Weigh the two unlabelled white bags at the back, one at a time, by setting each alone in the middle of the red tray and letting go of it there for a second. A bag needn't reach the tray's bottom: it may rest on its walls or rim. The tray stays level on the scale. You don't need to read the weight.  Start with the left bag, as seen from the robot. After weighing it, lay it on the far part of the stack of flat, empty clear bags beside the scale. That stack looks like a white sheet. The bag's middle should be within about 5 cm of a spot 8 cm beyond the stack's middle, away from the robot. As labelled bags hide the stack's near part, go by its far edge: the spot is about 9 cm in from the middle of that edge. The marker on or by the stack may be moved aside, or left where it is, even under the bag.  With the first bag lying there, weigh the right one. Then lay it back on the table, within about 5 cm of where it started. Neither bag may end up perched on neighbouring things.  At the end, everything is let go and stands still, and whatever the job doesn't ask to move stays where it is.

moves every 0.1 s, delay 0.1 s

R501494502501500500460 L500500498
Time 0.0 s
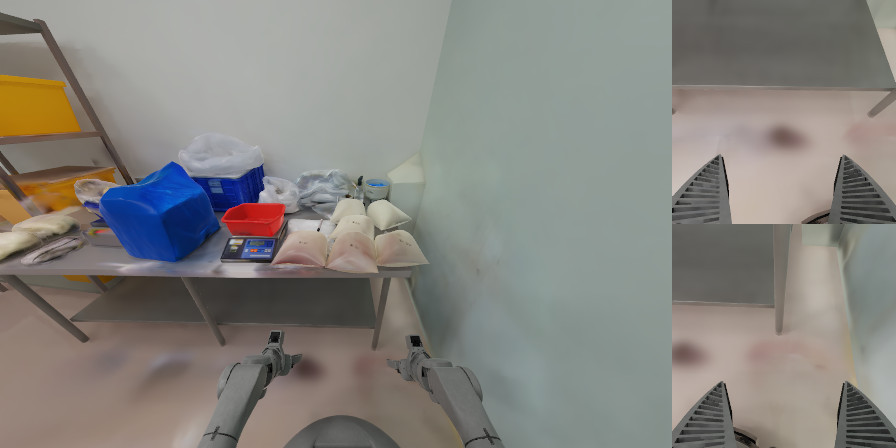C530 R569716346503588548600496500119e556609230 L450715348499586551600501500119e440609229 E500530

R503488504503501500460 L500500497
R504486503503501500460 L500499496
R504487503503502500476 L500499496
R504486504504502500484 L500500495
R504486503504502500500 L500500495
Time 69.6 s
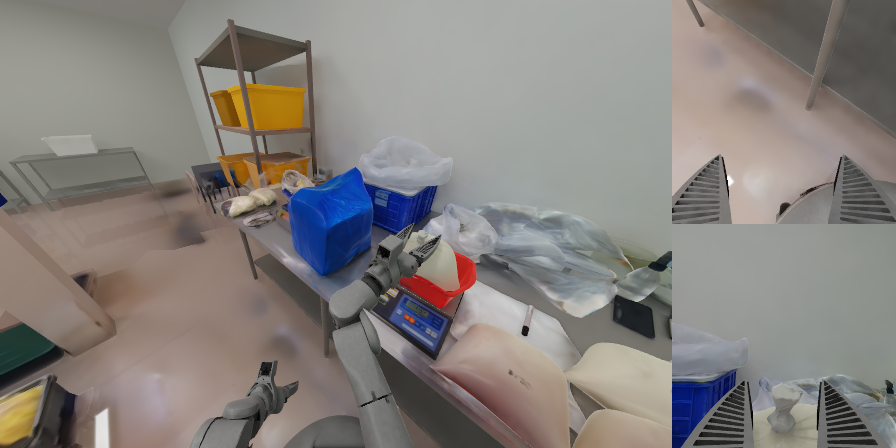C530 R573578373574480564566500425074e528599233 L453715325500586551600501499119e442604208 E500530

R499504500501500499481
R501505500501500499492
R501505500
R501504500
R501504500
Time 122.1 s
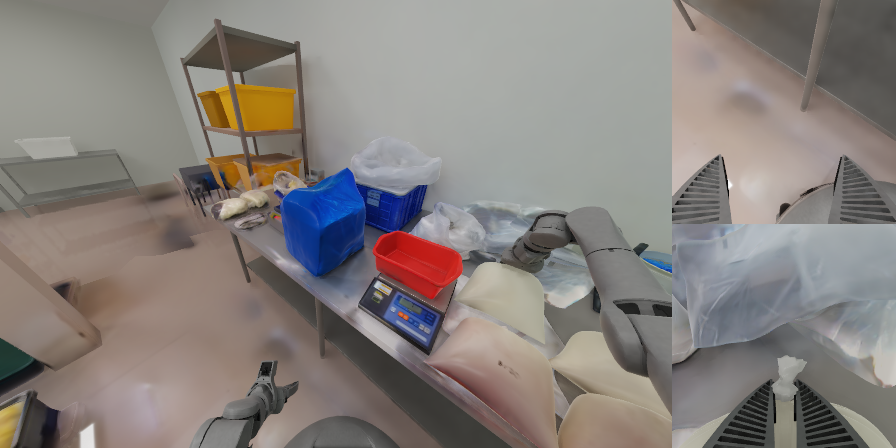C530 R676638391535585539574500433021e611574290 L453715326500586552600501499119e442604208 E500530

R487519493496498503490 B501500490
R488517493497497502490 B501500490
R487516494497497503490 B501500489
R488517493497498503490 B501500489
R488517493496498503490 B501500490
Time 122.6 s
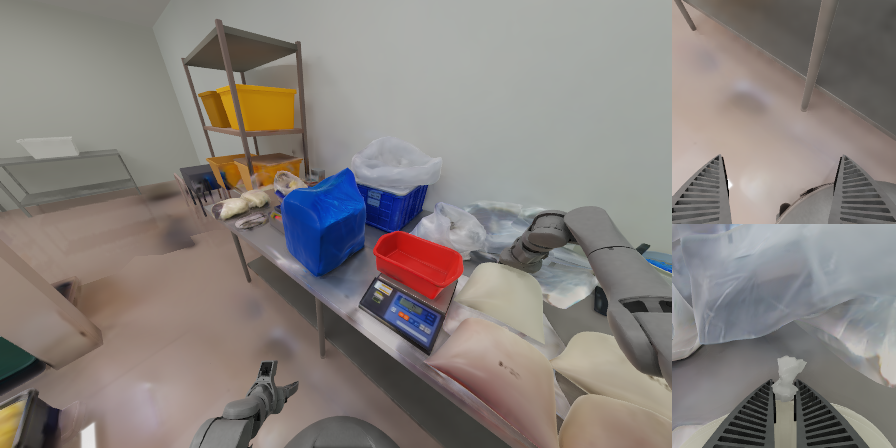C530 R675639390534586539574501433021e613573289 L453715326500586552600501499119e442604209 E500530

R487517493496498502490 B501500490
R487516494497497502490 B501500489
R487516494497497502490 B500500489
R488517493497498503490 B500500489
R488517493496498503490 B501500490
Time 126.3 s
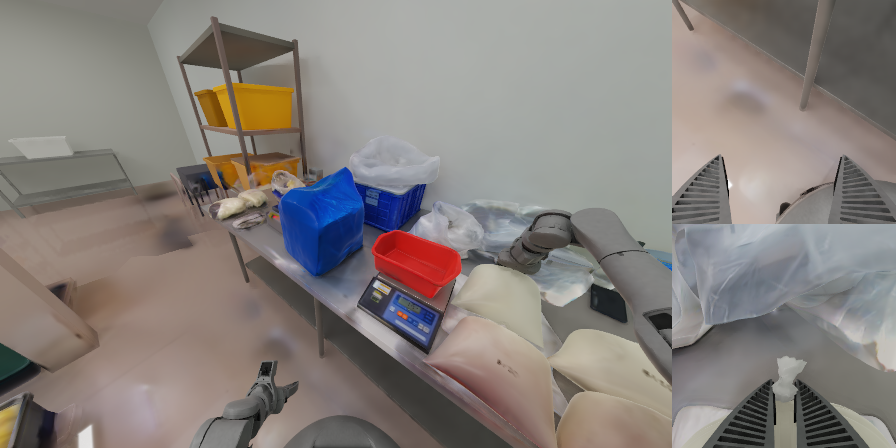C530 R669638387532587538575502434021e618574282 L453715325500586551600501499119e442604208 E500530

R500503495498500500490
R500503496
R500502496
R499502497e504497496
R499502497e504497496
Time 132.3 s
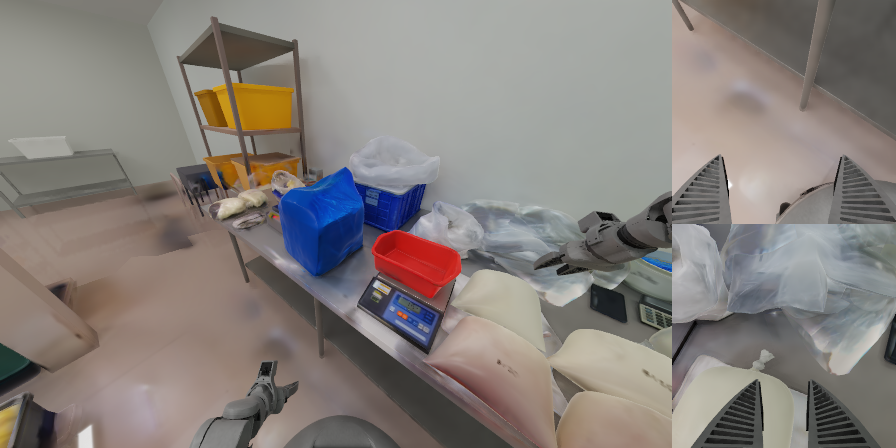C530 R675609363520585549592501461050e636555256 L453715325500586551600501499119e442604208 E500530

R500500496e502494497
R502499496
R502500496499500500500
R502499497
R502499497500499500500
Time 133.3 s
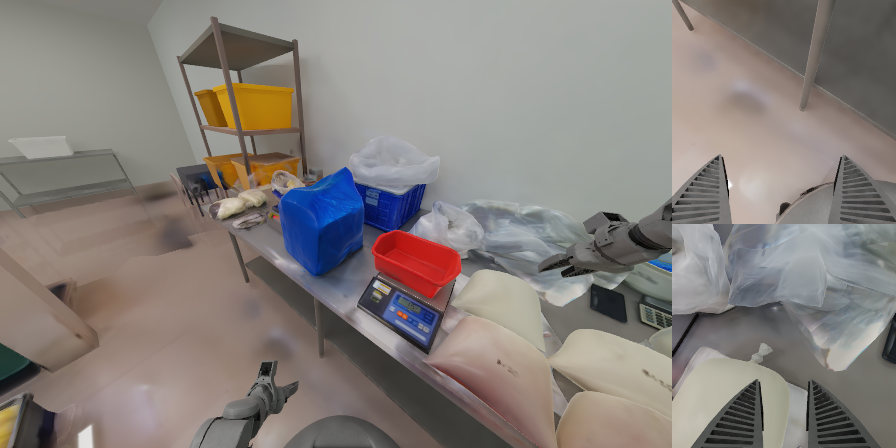C530 R675609361517586548594502465050e637552254 L453715325500586551600501499119e442604208 E500530

R503500497
R502500496
R502500497
R502501498
R501501498
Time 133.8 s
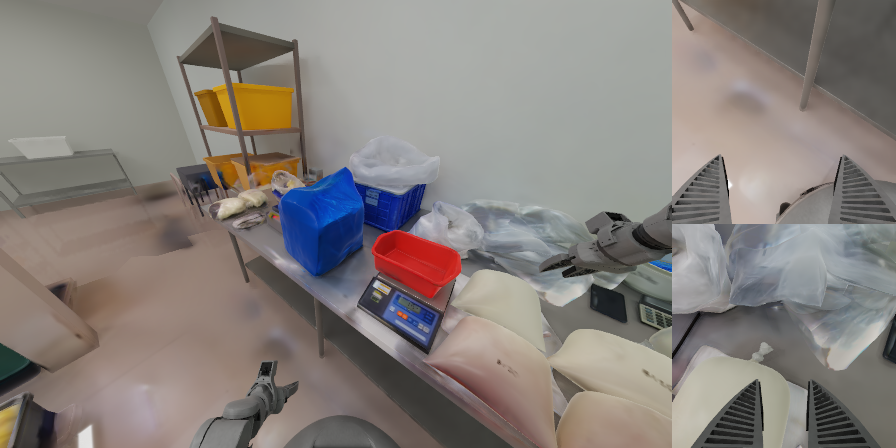C530 R676608360517586548594501465050e637552254 L453715325500586551600501499119e442604208 E500530

hold
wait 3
B498495500
B496491501
B494487501
B492483501
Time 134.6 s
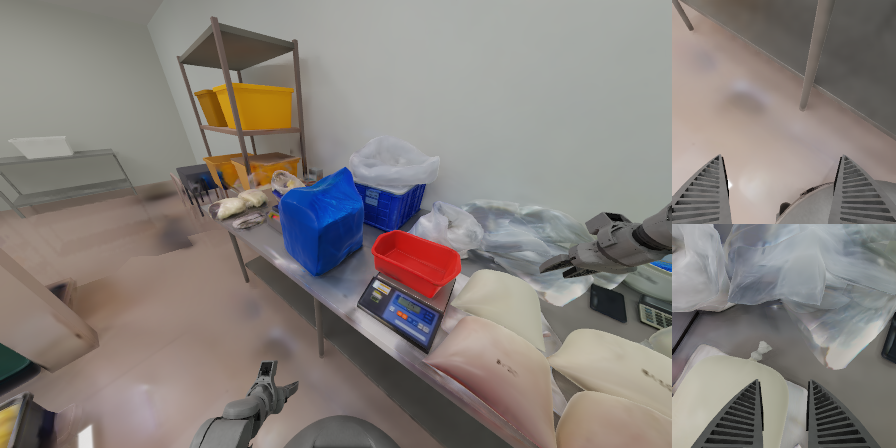C530 R676609359517586547594501465050e638552253 L454715325500586551600501499119e443604208 E500530

B492480501
B492479501
B492479501
B491479501
B491479501
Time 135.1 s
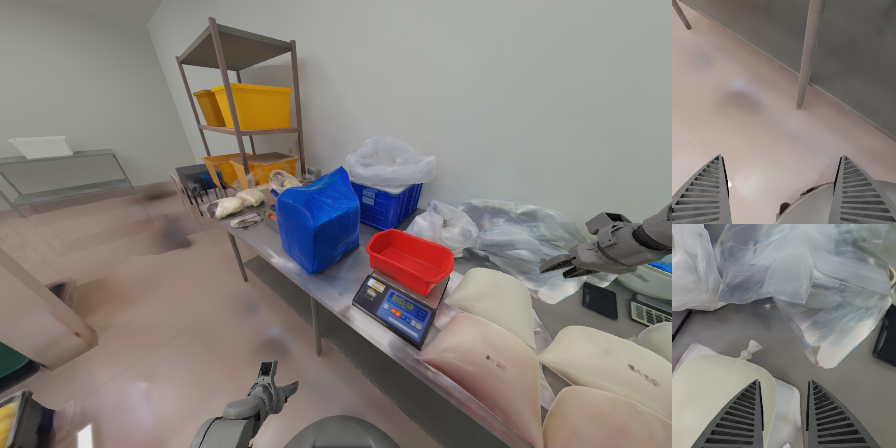C531 R674610356517586547593501464050e634553250 L451717323500586551600501498119e439605206 E500530

B491479501
B491479502
B492478502
B492478502
B492478502
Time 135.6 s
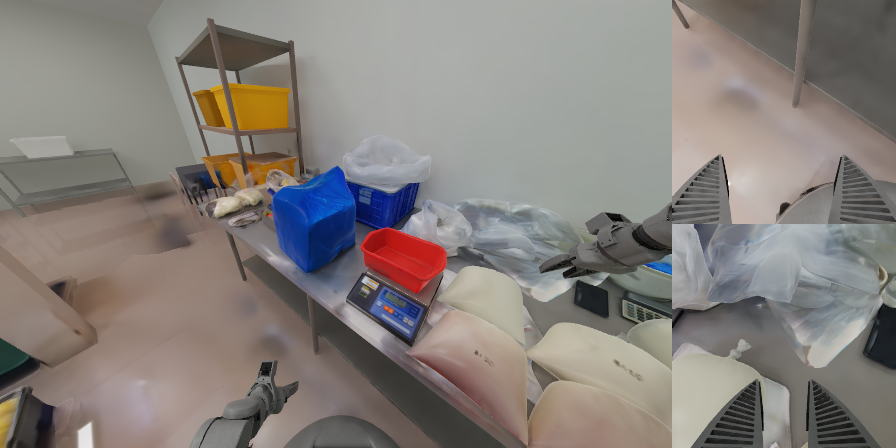C531 R671610360517586547594501465050e632553253 L449717325500586551600501499119e438605207 E500530

B492479502
B492479502
B491479502
B491479501
B491479501
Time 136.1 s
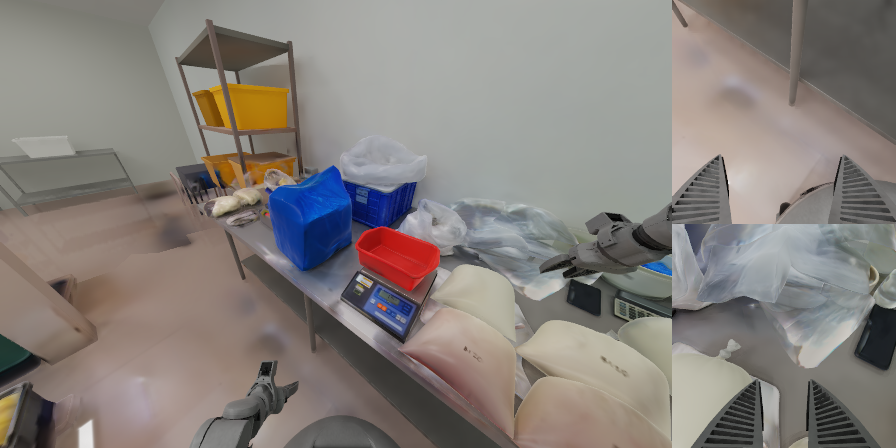C530 R673611358517586547593501464050e634554252 L451717324500586551600501499119e439606207 E500530

B491479502
B492479502
B492479502
B492478502
B492478502
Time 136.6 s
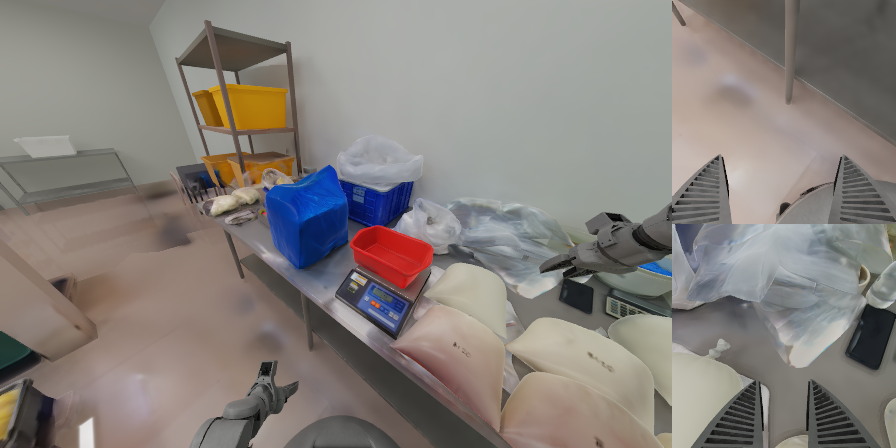C530 R669608358517586547593501464050e629551252 L446715325500586551600501498119e434603208 E500530

B492478501
B491479501
B491479502
B491479502
B491479502
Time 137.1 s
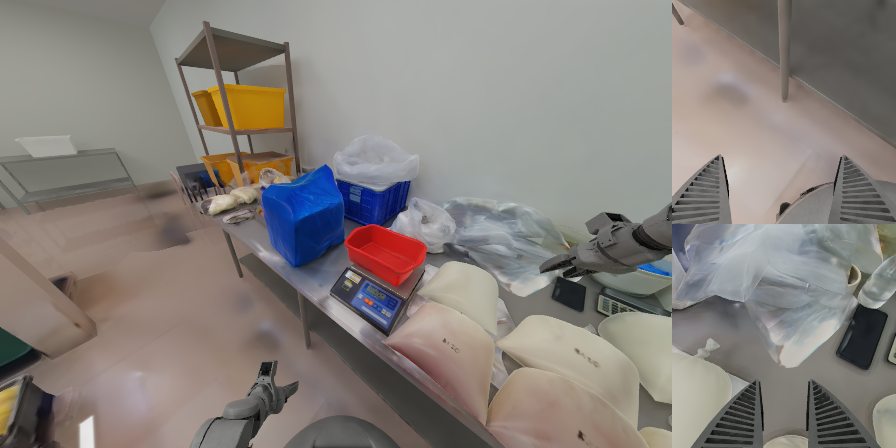C530 R671612355517586547593501464050e631555249 L448718322500586551600501498119e436607205 E500530

B492479502
B492479501
B492479501
B492479502
B492478502
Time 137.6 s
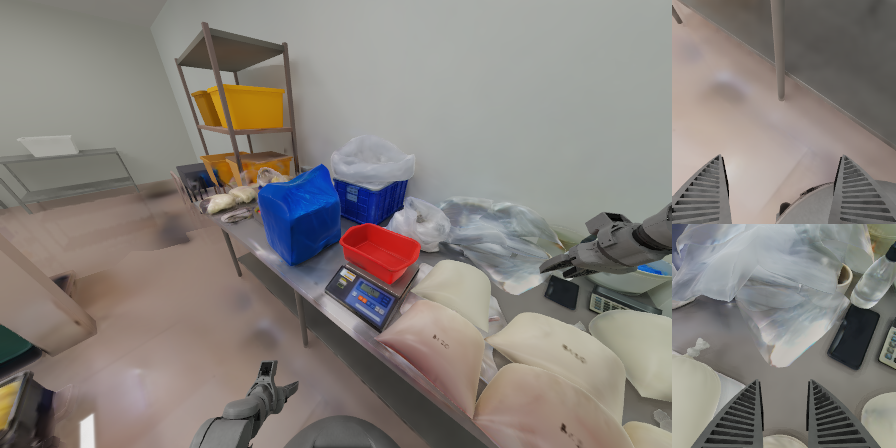C531 R673609358517586547594501465050e634552252 L451715324500586551600501499119e440604206 E500530

B491478502
B491478502
B491479502
B491479501
B492479502
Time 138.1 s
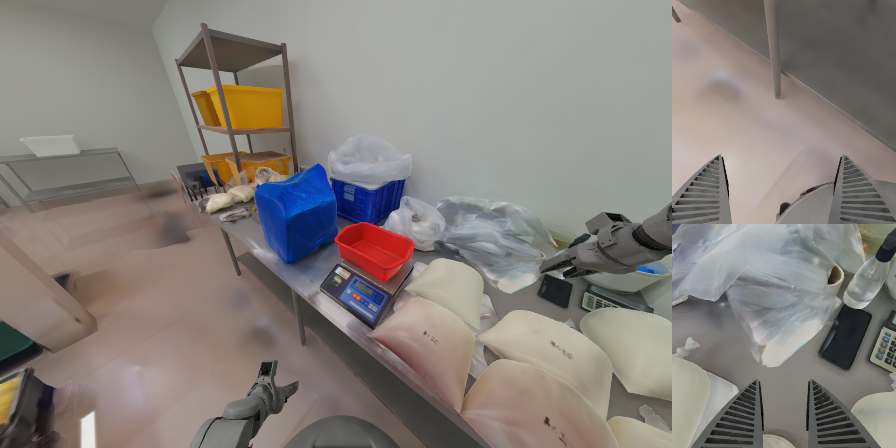C530 R673609357517586547593501464050e633552251 L450716324500586551600501499119e438604207 E500530

B492479502
B492479502
B492479501
B491479501
B491479502
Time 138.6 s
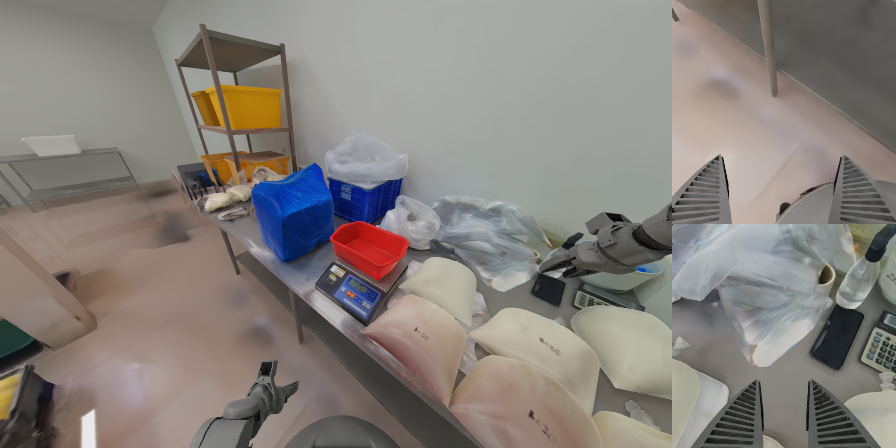C531 R673611356517586547594501465050e634554250 L451717322500586551600501499119e440606204 E500530

B491478502
B491478502
B492478502
B492479502
B492479502
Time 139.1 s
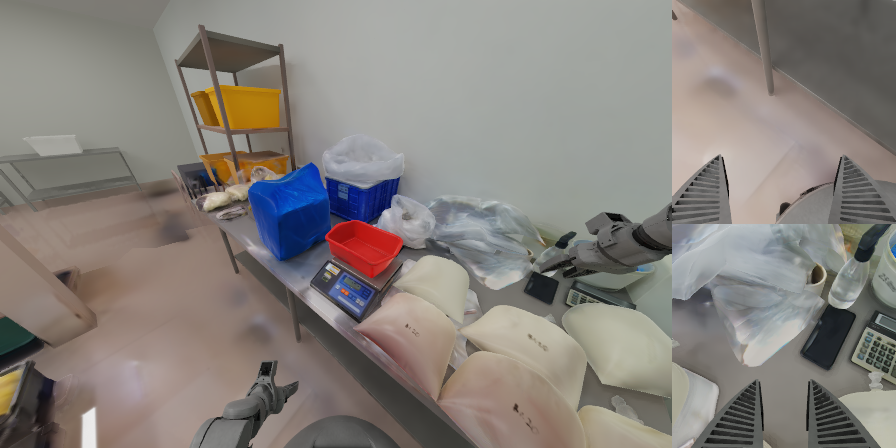C530 R675606361517586547593501464050e635550254 L452713327500586551600501499119e440601210 E500530

B492479501
B491479501
B491479502
B491479502
B491479502
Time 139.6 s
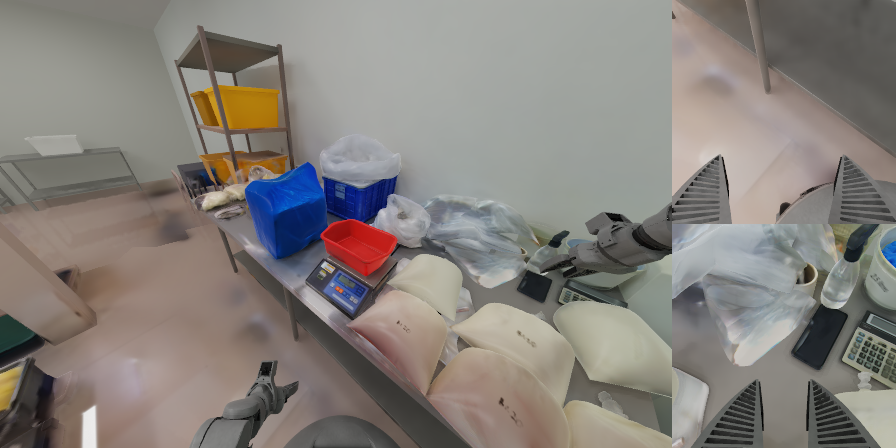C530 R673610358517586547593501464050e633554252 L450717326500586551600501498119e439606209 E500530

B492479502
B492478502
B492478502
B492478501
B491479501
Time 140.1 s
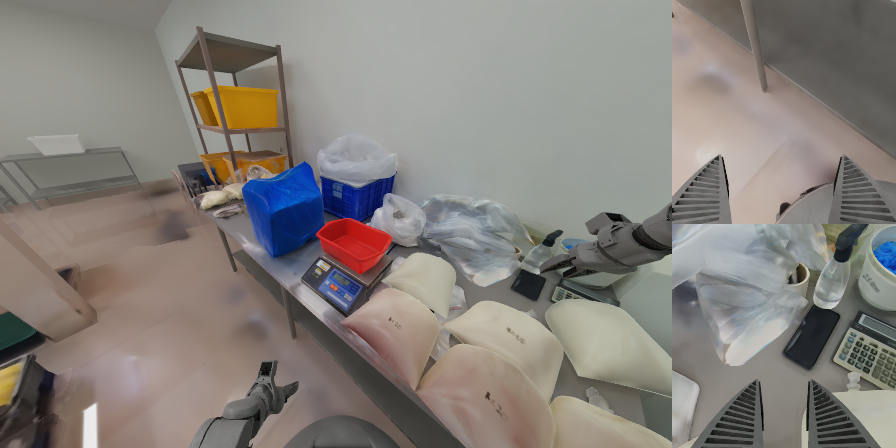C530 R673609359517586547594501465050e634552253 L450715324500586551600501499119e439604207 E500530

B491479502
B491479502
B491479502
B492479502
B492479501
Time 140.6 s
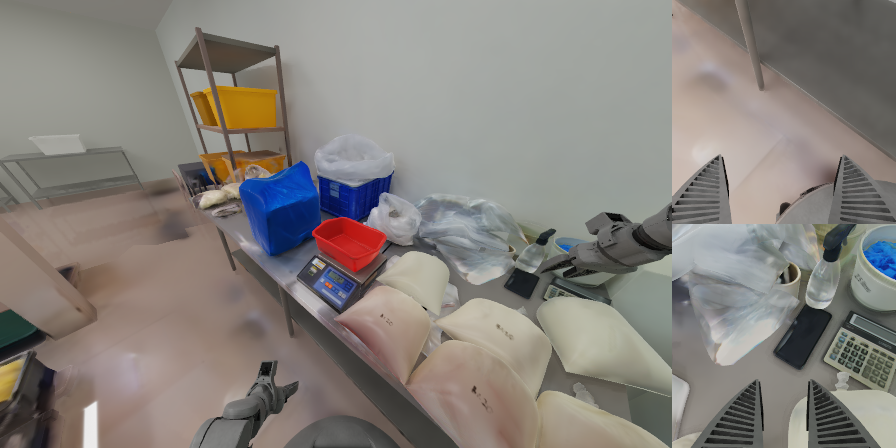C530 R677607356518586547593501464050e636550250 L454714324500586551600501498119e441602207 E500530

B492479502
B492479502
B491478502
B491478502
B491478501
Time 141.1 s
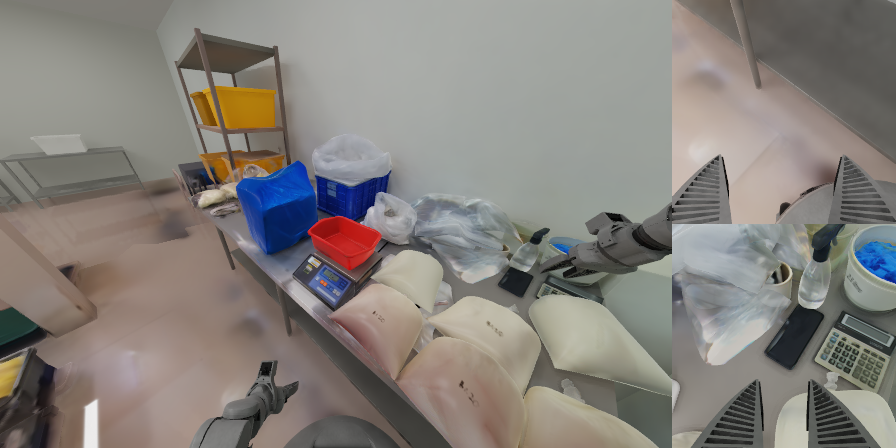C531 R674609358517586547594501465050e635552252 L451715324500586551600501499119e440604207 E500530

B491478501
B491479502
B492479502
B492479502
B492479502
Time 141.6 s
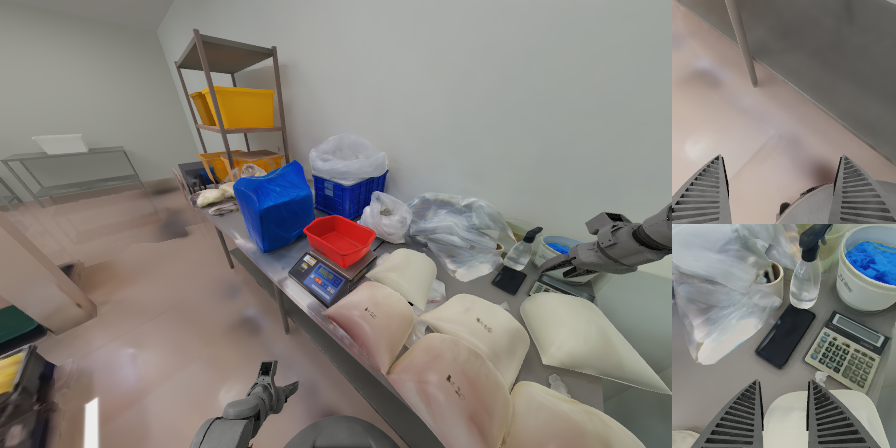C530 R677609358517586547594501465050e638552252 L455716324500586551600501499119e443604206 E500530

B492479502
B491479502
B491479502
B491479501
B491479501
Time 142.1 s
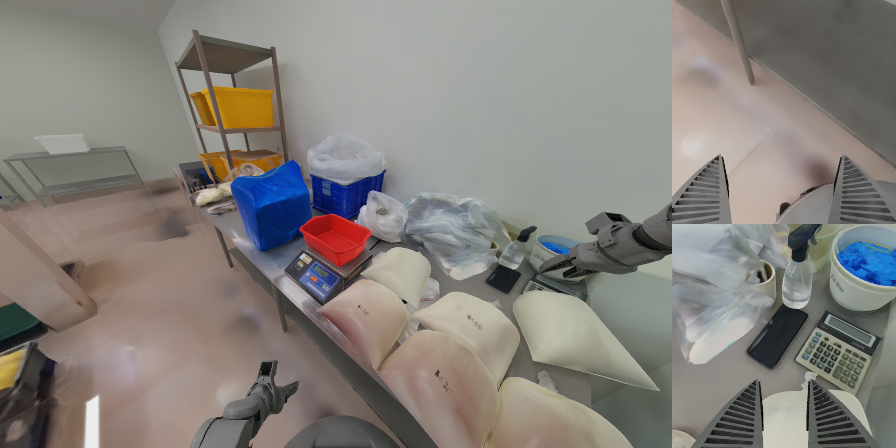C530 R673610364517586548594501465050e635553257 L451717327499586551600501500119e441605210 E500530

B492479502
B492479502
B492478502
B493483501
B495487501
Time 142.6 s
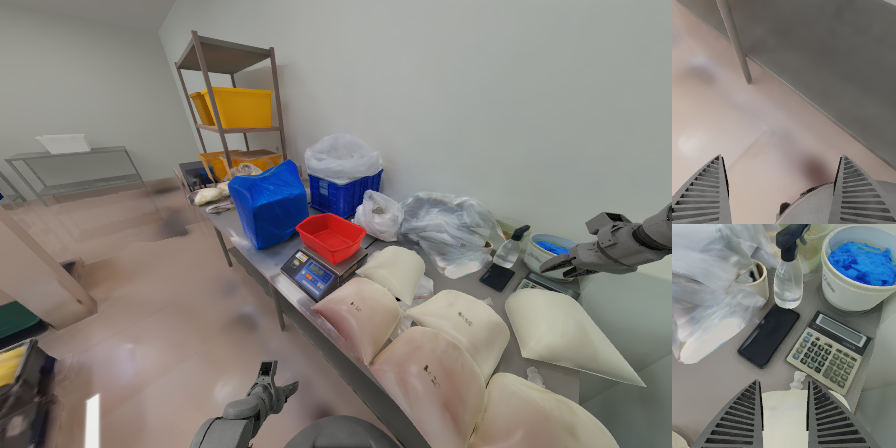C530 R672608359517586547594501465050e632552253 L449715324500586551600501499119e438603207 E500530

B497492501
B499495501
hold
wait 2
R501505501499499501500
R503511502497499501500
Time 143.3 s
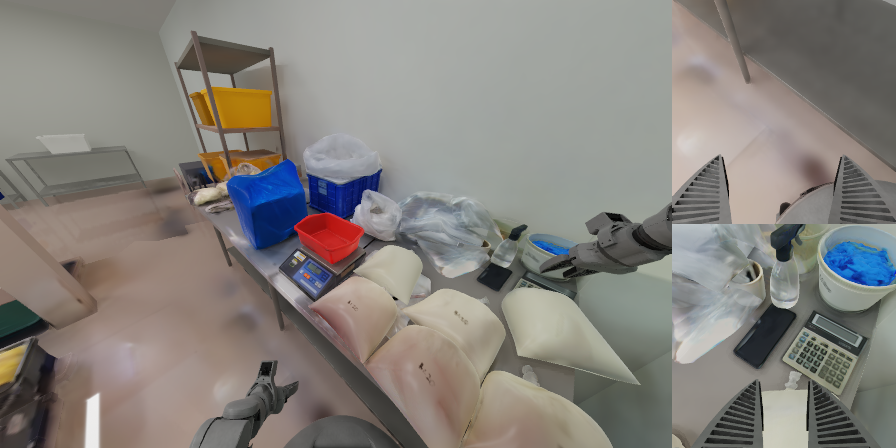C532 R674613358516587546594501466050e635554253 L452718325500586551600501499119e441606208 E500530

R506510504497500500500
R506505507499500500500
R504502511500500501500
R506502511500500501500
R504489514
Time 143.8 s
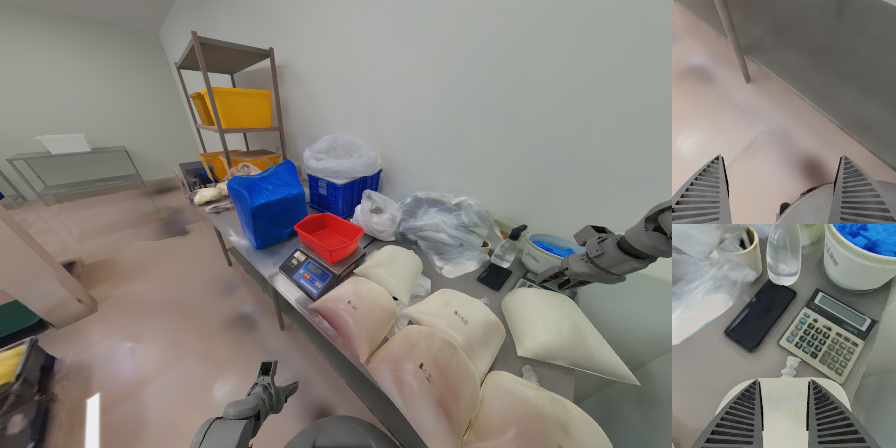C532 R676623358514591539594500466050e635552257 L452718325500586551600501499119e441606208 E500530

R503493512501500501500
R503507506498500501500e495509520
R500501513500499502500
R499507509499499502500
R499508508498500502500
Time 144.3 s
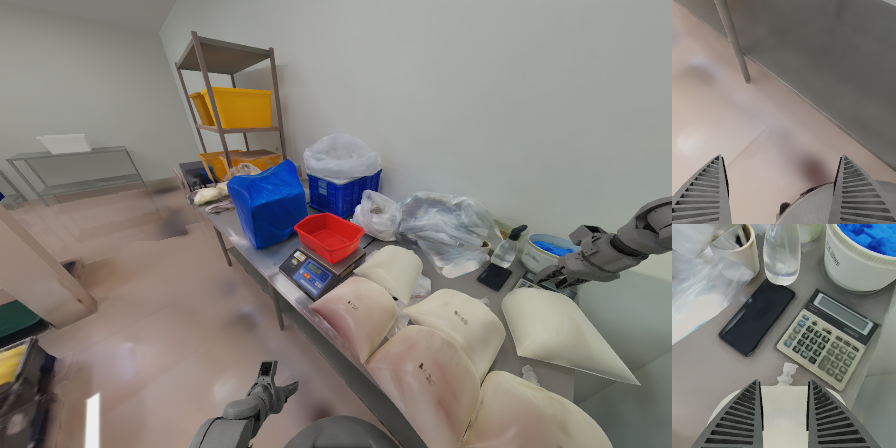C532 R678626360513592536594499467050e634554265 L452718325500586551600501499119e441606208 E500530

R501508508498500502500
R501499509
R500501508500500502500
R502509504498500502500
R501508508498500502500
